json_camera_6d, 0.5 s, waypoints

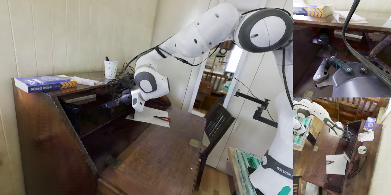R -211 33 760, -90 27 33, 26 -29 92, 83. Camera 461, 17 -93 -32
{"arm": {"position": [-0.211, 0.033, 0.760], "rotation": [-0.343, -0.920, -0.192, 0.256, -0.288, 0.923], "gripper": 0.083}}

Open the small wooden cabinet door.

{"arm": {"position": [-0.193, 0.010, 0.826], "rotation": [-0.337, -0.933, -0.128, 0.344, -0.249, 0.905], "gripper": 0.088}}
